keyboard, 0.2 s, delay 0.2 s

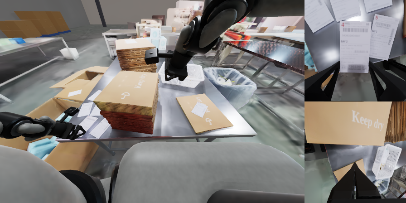R 66 196 322, -21 91 36, 6 -36 93, 0. L -413 456 210, 8 94 33, 97 0 -24, 75. Base. Camera 499, 0 72 69, 100 0 0

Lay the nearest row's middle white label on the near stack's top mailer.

L> d14 r55 w4 e1 x4
